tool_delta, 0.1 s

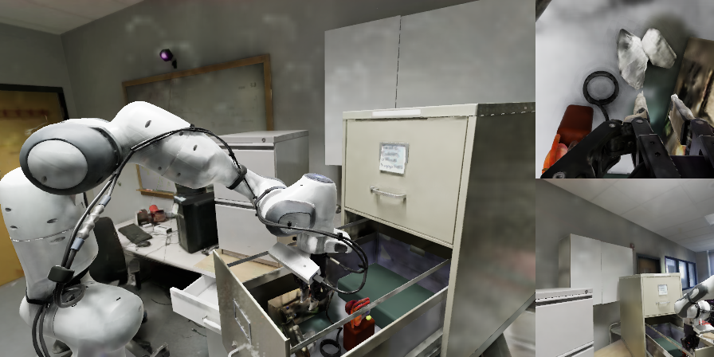R 89 480 606, -6 99 9, -62 -11 78, 29. Camera 764, -1 23 97, 100 5 0

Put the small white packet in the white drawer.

R501482547504513515529
